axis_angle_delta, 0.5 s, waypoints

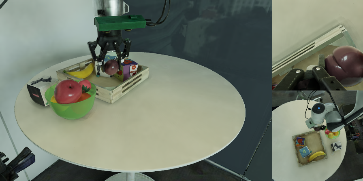R 579 -30 129, 2 0 -100, -86 51 -2, 55. Camera 147 -429 368, 72 49 -49, 57 -82 3

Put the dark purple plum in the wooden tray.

position: 5.2 6.0 -6.8; rotation: -0.01 0.17 -0.98 6.1; gripper: 1.4
